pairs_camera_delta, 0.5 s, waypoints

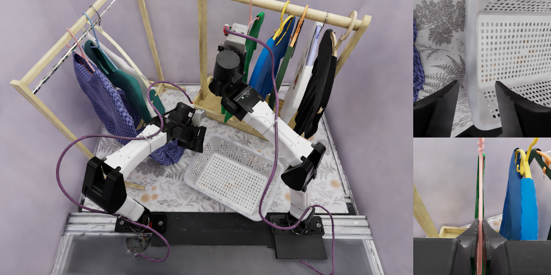R 106 -272 723, 38 -83 42, 93 32 -21, 4. L -42 41 923, 45 19 87, 84 24 -48, 49. Camera 961, -1 -52 -85

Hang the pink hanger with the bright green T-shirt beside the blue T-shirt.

R: position x=+17 y=-18 z=+8 rotation rx=+0.7 ry=+3.9 rz=+5.2 grip=-4 | L: position x=-6 y=+3 z=+3 rotation rx=+0.3 ry=-1.4 rz=+1.7 grip=+1
